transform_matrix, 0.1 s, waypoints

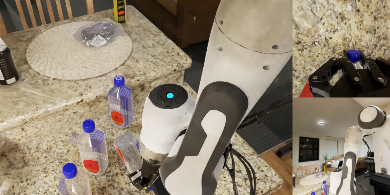R 398 177 28, 10 1 -99, 0 100 1, 32. Camera 23 421 741, 64 -38 -67, -51 -86 0
matrix: -0.995 -0.002 0.104 0.398 -0.001 1.000 0.008 0.177 -0.104 0.008 -0.995 0.028; gripper: 0.032

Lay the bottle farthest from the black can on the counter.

matrix: -0.994 0.001 0.106 0.396 0.001 1.000 0.002 0.176 -0.106 0.002 -0.994 0.028; gripper: 0.001
